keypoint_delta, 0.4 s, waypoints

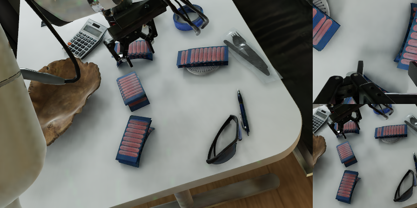R -214 647 652, 6 99 -12, -86 -1 -52, 68. Camera 717, -21 78 59, 97 25 0

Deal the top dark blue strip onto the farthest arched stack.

R636499490458504545528501490
